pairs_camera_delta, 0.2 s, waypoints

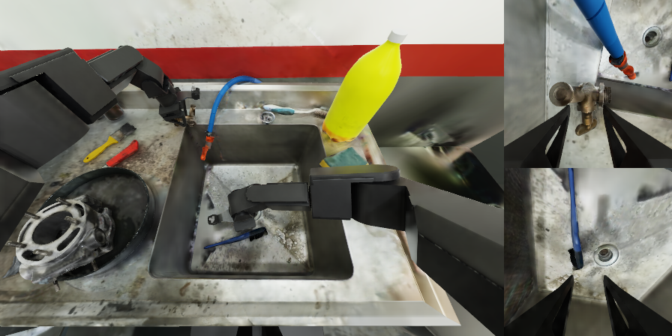R -28 184 616, 3 50 86, -24 -84 49, 45. L -250 -182 633, 17 39 90, 15 90 -42, 51. Base. Camera 768, 0 -50 -86

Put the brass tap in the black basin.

R: position x=+0 y=+0 z=+0 rotation rx=+0.0 ry=+0.0 rz=+0.0 grip=+1 | L: position x=+0 y=+1 z=+1 grip=-40 | base forward=+0 left=+0 turn_left=+0.0
